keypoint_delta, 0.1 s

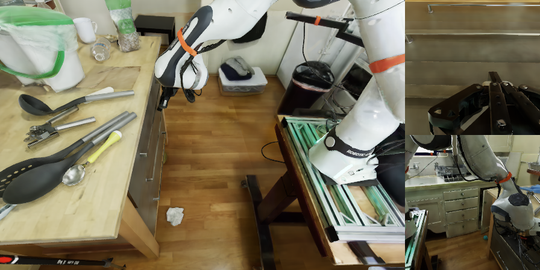R -171 554 644, -44 90 1, 4 3 -100, 0. Camera 419, 4 75 66, 100 -5 0

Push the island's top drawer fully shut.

R485505503501501488501499497
